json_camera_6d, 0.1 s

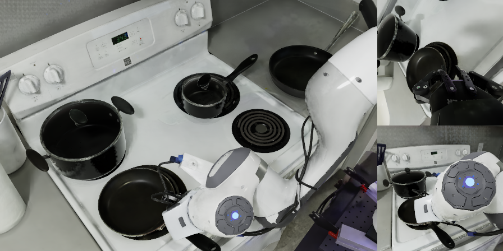R -23 199 950, -30 13 94, 89 38 23, 37. Camera 895, 0 -67 -75
{"arm": {"position": [-0.023, 0.199, 0.950], "rotation": [0.334, -0.914, 0.229, 0.893, 0.384, 0.234], "gripper": 0.037}}

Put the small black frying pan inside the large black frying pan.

{"arm": {"position": [-0.038, 0.209, 0.954], "rotation": [0.332, -0.908, 0.255, 0.884, 0.394, 0.253], "gripper": 0.037}}
